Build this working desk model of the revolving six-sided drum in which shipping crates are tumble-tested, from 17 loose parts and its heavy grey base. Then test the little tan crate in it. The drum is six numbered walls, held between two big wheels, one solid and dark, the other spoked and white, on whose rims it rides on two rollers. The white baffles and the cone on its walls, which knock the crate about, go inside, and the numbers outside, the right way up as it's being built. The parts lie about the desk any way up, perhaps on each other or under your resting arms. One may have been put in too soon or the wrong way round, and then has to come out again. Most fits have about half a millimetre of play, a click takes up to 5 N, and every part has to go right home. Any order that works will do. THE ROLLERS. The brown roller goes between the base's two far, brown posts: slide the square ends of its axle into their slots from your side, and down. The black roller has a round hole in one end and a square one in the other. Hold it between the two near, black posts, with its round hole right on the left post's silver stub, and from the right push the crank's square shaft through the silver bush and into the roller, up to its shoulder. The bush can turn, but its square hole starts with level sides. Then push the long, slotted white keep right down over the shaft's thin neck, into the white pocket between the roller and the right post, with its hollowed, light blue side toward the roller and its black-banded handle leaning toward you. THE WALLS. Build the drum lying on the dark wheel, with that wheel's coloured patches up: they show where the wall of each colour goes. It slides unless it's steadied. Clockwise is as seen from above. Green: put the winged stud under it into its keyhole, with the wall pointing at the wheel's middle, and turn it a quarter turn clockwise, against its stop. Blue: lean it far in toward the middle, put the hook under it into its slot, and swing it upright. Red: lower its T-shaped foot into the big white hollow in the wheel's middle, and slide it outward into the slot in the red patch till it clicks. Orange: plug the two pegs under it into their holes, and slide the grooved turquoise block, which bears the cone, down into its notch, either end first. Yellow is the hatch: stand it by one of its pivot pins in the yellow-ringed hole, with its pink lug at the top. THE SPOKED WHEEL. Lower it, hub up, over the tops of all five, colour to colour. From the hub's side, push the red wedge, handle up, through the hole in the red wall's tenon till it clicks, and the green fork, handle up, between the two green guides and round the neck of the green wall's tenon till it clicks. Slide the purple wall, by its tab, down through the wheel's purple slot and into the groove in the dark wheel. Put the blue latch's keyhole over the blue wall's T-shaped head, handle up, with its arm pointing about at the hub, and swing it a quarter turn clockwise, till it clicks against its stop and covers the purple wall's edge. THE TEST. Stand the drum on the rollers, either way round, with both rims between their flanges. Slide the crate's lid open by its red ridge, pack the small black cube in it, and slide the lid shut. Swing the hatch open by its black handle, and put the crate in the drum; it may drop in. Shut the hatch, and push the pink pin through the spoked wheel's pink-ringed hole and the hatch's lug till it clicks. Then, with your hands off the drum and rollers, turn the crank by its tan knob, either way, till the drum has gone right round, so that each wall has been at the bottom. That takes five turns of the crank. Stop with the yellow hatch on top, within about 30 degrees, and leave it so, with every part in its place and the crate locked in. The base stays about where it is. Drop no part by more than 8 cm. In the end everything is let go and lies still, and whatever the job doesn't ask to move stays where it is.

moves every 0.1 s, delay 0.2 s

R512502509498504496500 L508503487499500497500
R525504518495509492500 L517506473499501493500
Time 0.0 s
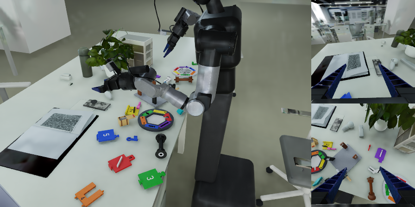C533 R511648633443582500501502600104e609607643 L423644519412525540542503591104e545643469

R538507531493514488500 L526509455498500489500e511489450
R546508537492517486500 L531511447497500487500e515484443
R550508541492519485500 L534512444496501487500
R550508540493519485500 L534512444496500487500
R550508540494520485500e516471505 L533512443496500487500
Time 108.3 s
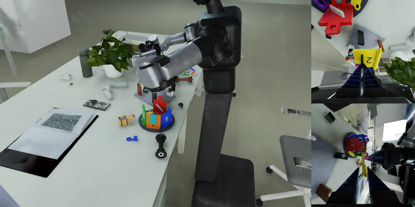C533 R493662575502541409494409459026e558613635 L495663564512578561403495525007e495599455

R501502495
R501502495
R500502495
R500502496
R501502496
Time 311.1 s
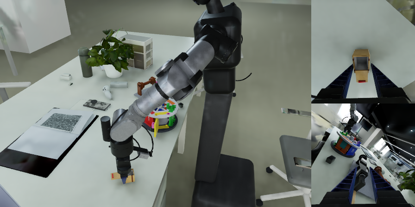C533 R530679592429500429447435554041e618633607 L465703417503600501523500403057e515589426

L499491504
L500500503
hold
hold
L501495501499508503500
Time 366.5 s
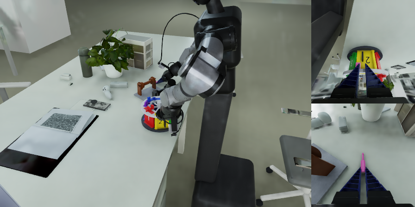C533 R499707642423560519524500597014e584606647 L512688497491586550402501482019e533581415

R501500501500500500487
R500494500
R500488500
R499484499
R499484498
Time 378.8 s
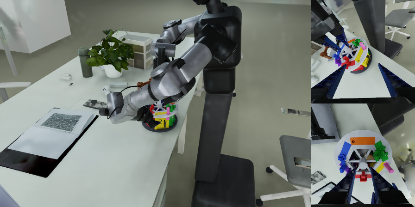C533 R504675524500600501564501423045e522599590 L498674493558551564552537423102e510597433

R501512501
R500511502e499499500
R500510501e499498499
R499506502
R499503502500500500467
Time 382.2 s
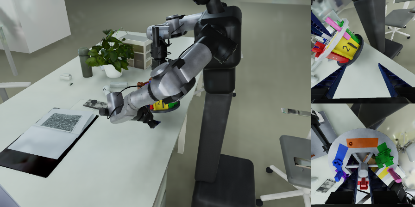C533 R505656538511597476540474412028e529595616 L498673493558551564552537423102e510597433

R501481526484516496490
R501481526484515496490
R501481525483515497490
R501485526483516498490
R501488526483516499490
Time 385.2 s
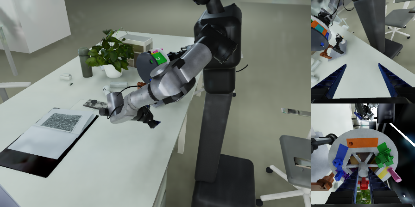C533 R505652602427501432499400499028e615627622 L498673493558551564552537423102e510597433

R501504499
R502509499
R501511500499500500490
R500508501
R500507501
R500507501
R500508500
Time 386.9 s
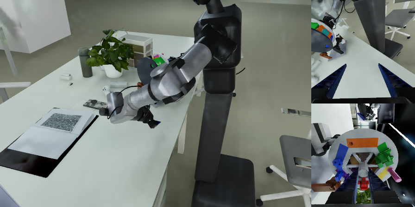C533 R506660602427499432501400500028e611630620 L498673493558551564552537423102e510597433

R500504500
R499504500
R499505500
R500505499
R500505499
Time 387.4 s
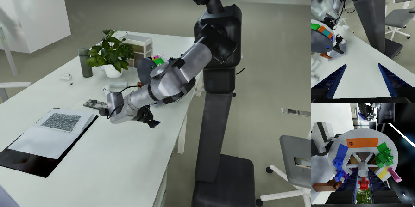C533 R505662602427499432501400500028e610631619 L498673493558551564552537423102e510597433

R500503499
R500502499
R501502499
R501502499
hold
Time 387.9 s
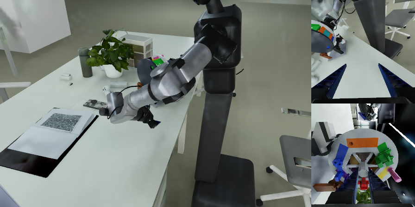C533 R505663602427499432501400500028e609631619 L498673493558551564552537423102e510597433

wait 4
R500501500500500499515
R500501500500500500515
R500501500500500500511
R500502502
R500502502
hold
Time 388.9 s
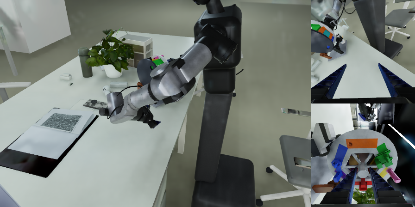C533 R505662602427499432501400501041e609631619 L498673493558551564552537423102e510597433

hold
R509501508
R518501516
R525504521498502495500
R528507520496503490500
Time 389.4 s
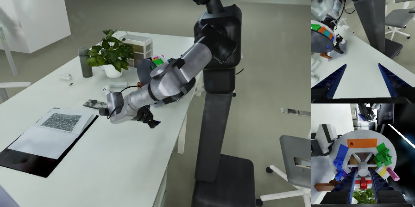C533 R509663604427499431501400501041e612629619 L498673493558551564552537423102e510597433

R530513510491506481486
R529517502487509474486
R531522495486510473492
R531525494485511473500
R531529495484513473500
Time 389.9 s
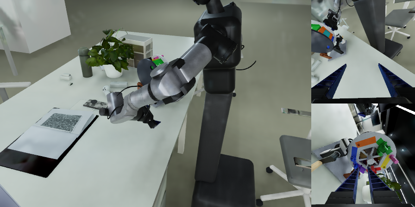C533 R523671610421515440467408521028e625621620 L498673493558551564552537423102e510597433

R530531495484514473500
R530538495484516474500
R529544495484517476500
R520536496489511485500
R511524498495505493500
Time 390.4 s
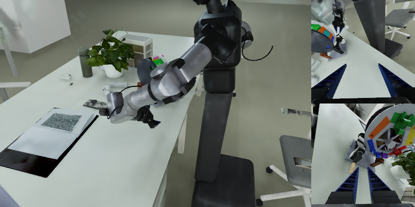C533 R538690608419539455441443558028e636612618 L498673493558551564552537423102e510597433

R503511500498503497500
R500504499
hold
hold
hold
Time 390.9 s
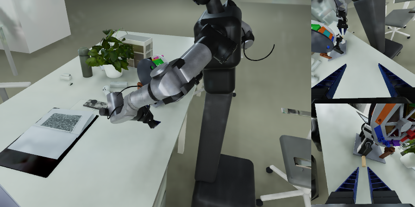C533 R541696608420542458440450563028e637612617 L498673493558551564552537423102e510597433

hold
R497500498
R494502497
R493502497
R494502497
R495503498
R495502498
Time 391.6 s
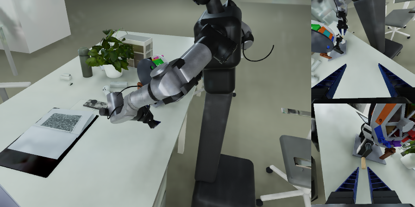C533 R539697607420542458441450563028e636613617 L498673493558551564552537423102e510597433

R496502499
R497502498
R497502498
R497502499
R497502499
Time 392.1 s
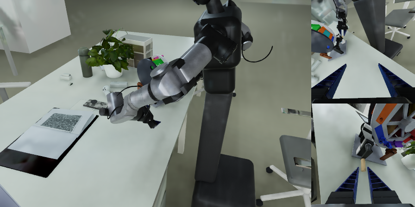C533 R536697606420542458441450563028e635615617 L498673493558551564552537423102e510597433

R497503499
R497503499
R497502499
R497502499
R497502498501500500500
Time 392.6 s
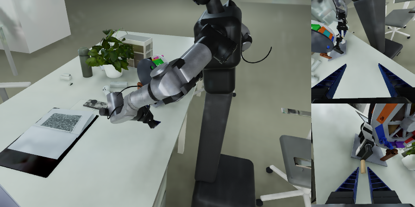C533 R535698605420542458441450563028e634616617 L498673493558551564552537423103e510597433

R497502499
R498501498
R498500499500500500472
R499500500500500500472
R499500500500500500485
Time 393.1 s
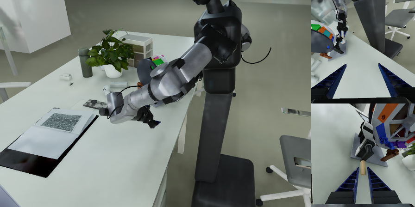C533 R534699605420542458441450563015e633616617 L498673493558551564552537423102e510597433

R500500500500499500486
R500500500500499500486
R500500500500500500486
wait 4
R504499495
R508498490
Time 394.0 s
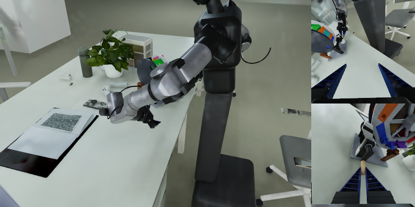C533 R534699605420543458440450563014e634616616 L498673493558551564552537423103e510597433

R514492484
R517487481
R514478484
R510473489
R503470497
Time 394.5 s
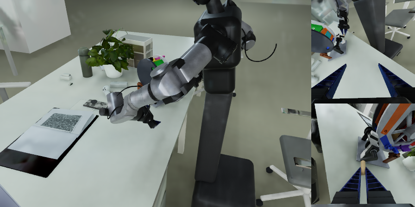C533 R540694598420543459441450563014e639611614 L498673493558551564552537423102e510597433

R498470503
R491473510
R487478515
R483487520
R480493523
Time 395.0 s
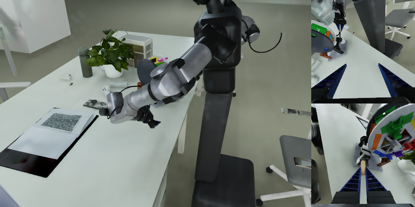C533 R537681600420543458441450563014e641603619 L498673493558551564552537423102e510597433

R478503524
R480512523
R485522517
R489527512
R497531504
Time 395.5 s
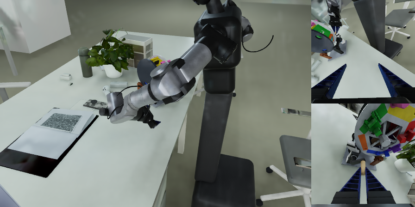C533 R528683610420542458441450563014e635606625 L498673493558551564552537423103e510597433

R502531498
R509528490
R514524484
R519515479
R522507476
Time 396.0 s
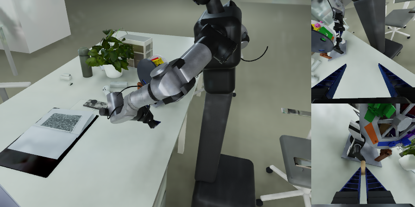C533 R530697609419542459441449563014e632615620 L498673493558551564552537423103e510597433

R522495476
R520487478
R515479484
R511474488
R504470496
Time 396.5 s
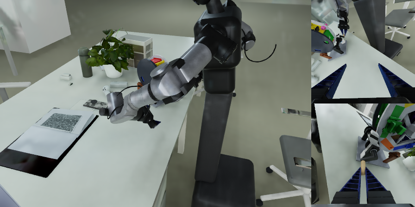C533 R539695598420543458441450563014e639611614 L498673493558551564552537423103e510597433

R499469502
R492473509
R488477514
R484485519
R480491522
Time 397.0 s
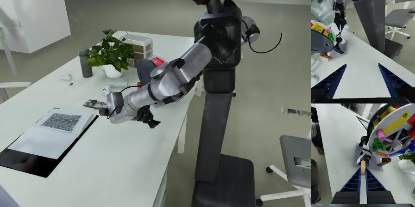C533 R538681600420543458441450563014e641603618 L498673493558551564552537423103e510597433

R478502525
R479510524
R485520518
R489526513
R495531505
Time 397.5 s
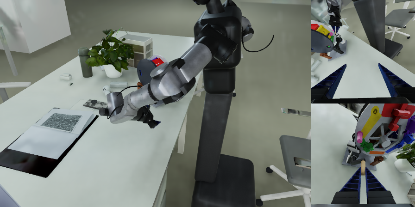C533 R528683610420542458440450563014e635606625 L498673493558551564552537423103e510597433

R501532499
R508528491
R513524485e499513487
R518516480
R522510476
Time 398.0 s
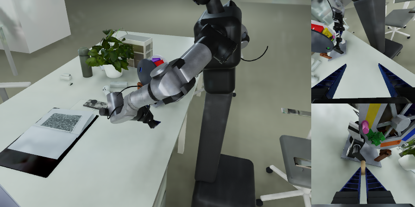C533 R529697609419543459441449562014e632614620 L498673493558551564552537423103e510597433

R522498476
R521489477
R516480483
R512475487
R505470495
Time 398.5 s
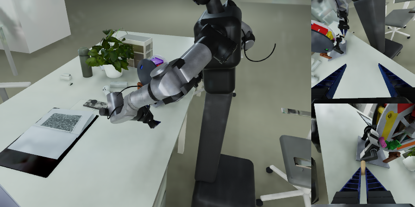C533 R539695598420543458441450563014e638611615 L498673493558551564552537423103e510597433

R500469501
R499481502
R501494501
R502500499
R502500499
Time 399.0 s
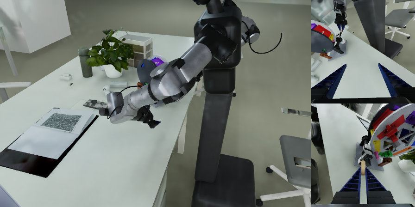C533 R540684598419542458441449563014e643603616 L498673493558551564552537423103e510597433

R502500499
R502501499
R502501500
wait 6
R496491506
R490482512
R483484519
R481490522
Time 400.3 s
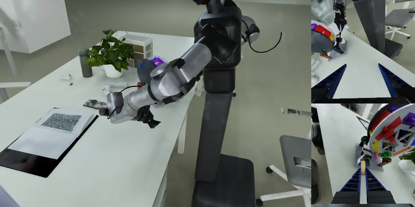C533 R538681600420543458441450563014e641602619 L498673493558551564552537423103e510597433

R477500525
R477509525
R482519520
R487525514
R494530507
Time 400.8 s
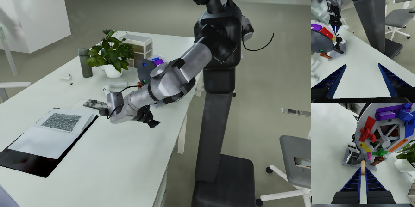C533 R528682610420542458440450563014e635605626 L498673493558551564552537423103e510597433

R499532500
R507530492
R512526486
R517517481
R519511477
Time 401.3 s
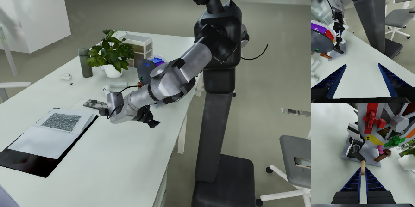C533 R529697609420543458441449563014e632614622 L498673493558551564552537423103e510597433

R520500476
R520491477
R516481482
R512476486
R505471494
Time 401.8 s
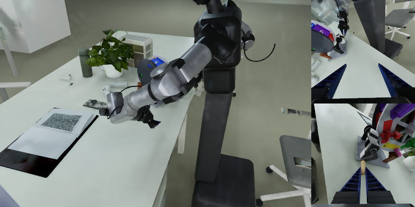C533 R539695599420543458441450563014e638611616 L498673493558551564552537423103e510597433

R501469499
R494472507
R489475512
R484482518
R480488522
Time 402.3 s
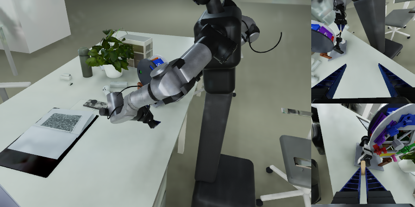C533 R538681599420543458440450563014e641602619 L498673493558551564552537423103e510597433

R478498524
R477507525
R481518521
R486524516
R493529508
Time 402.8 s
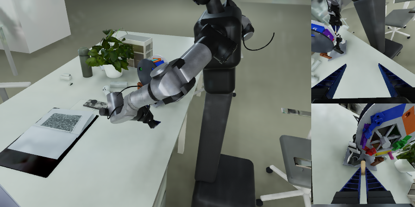C533 R529682609420542458440450562014e635604626 L498673493558551564552537423103e510597433

R498532502
R505530494
R510527488
R516519482
R519513478
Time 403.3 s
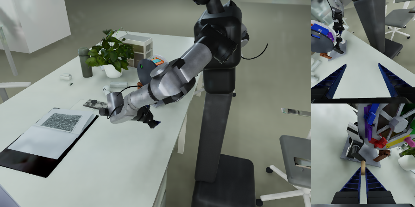C533 R529696610420543458441449563014e631613622 L498673493558551564552537423103e510597433

R521502476
R520493476
R516483481
R513477485
R507472493
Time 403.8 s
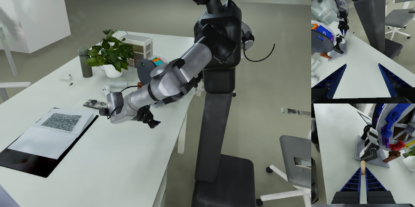C533 R539696599420543458441450563014e637611616 L498673493558551564552537423103e510597433

R502469498
R495471506
R490474511
R484481517
R481487521
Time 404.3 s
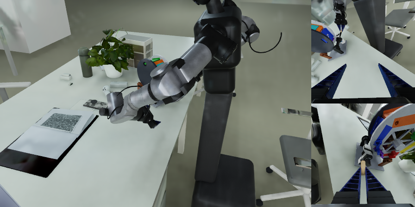C533 R539682599420543458441450563014e641602619 L498673493558551564552537423103e510597433

R478497524
R477505525
R481516522
R485523517
R491516510
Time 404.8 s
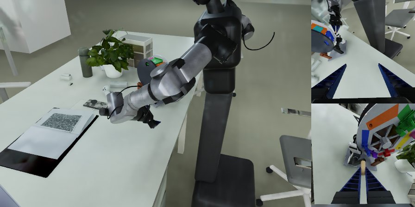C533 R529681609420542458440450562014e636603626 L498673493558551564552537423103e510597433

R497506504
R499501501
hold
hold
hold
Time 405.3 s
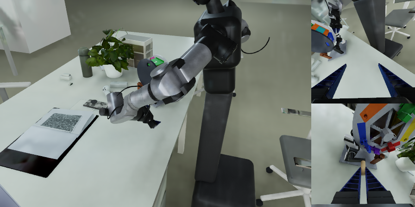C533 R527686611420543458440450563014e632608627 L498673493558551564552537423103e510597433

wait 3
R499513501
R499525501
R505529495
R510527489
R516520482
R520514478
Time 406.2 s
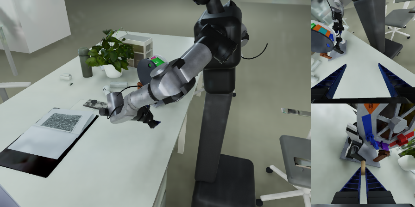C533 R528696610419542459441449563014e631613623 L498673493558551564552537423103e510597433

R523503476
R523495475
R519484479
R515477483
R509471490
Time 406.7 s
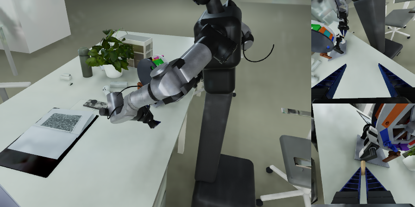C533 R538697599420543459441450563014e637612616 L498673493558551564552537423103e510597433

R504468496
R496469504
R491471510
R490480511
R490488511
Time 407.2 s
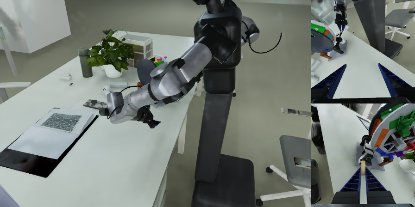C533 R539682599420543458441450563014e642603618 L498673493558551564552537423103e510597433

R495495506
R497497503
hold
hold
hold
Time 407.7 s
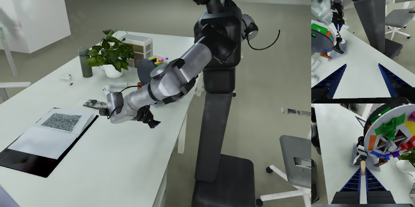C533 R537680601420543458440450563014e641600622 L498673493558551564552537423103e510597433

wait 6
R500499500500499501515
R500499500500499501515
R500501501500500500512
R501502500
hold
hold
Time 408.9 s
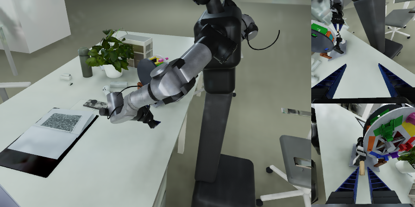C533 R536679602420542458441449562028e641600621 L498673493558551564552537423103e510597433

hold
R505498502
R509495504
R511495507
R510495506
R508495506
R507495505
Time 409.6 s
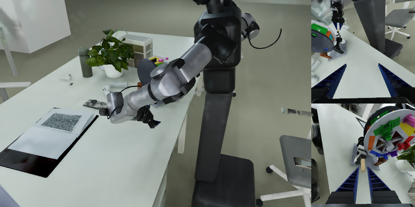C533 R540678603420542457440450562028e643597621 L498673493558551564552537423103e510597433

R506496504
R505496504
R505496504
R505497503
R505497503
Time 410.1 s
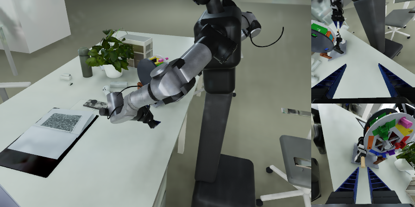C533 R543676605420542457440450562028e644595619 L498673493558551564552537423103e510597433

R504497504
R504497504
R503498503
R503499503
R503498503
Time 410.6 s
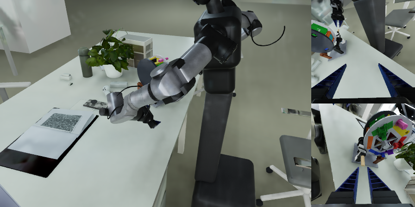C533 R545675606420542457440450562028e645593619 L498673493558551564552537423103e510597433

R504498503
R504498503
R503498503
R503498503
R503498503
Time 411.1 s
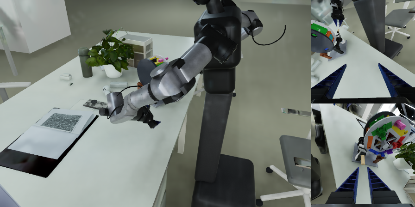C533 R547674607420542457440450562028e646592618 L498673493558551564552537423103e510597433

R503498503
R503498503
R503499502
R501499502
hold
